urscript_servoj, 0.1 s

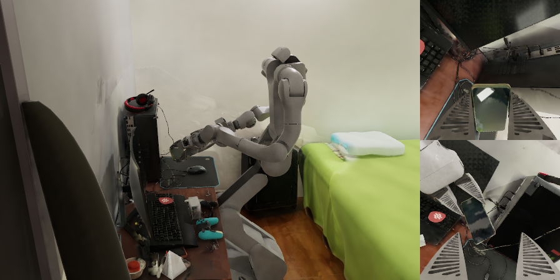R joints -138 -22 -10 -145 -20 -28 -10, 406 -200 269, 93 2 -38, 22 -85 48, 119. L joints 83 14 27 -111 -101 21 49, 526 -112 237, 57 -59 -58, 29 -51 81, 77. Camera 549 1780 1007, -11 -93 -34, -99 11 0
servoj([-2.4079, -0.3815, -0.1772, -2.5285, -0.3498, -0.4861, -0.1685]) # right
rq_move(2) # right
servoj([1.4564, 0.2426, 0.4699, -1.9366, -1.7703, 0.3581, 0.8525]) # left
rq_move(92) # left

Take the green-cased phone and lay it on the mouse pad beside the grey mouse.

servoj([-2.2547, -0.5016, -0.3191, -2.3635, -0.5660, -0.4868, -0.2140]) # right
rq_move(107) # left
